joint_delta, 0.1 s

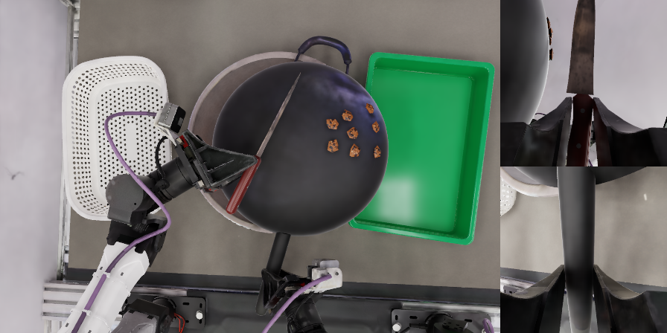R joints 86 86 47 -15 45 90, 118 44 94, 72 37 -59, -6 -81 -58, 30. L joints -13 83 42 41 46 -94, 338 81 262, 52 -86 -1, 7 4 100, 24. Camera 301 3 857, 4 12 -99, 2 -99 -12

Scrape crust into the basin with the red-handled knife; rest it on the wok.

R500500500500500500470 L433492517397451598476
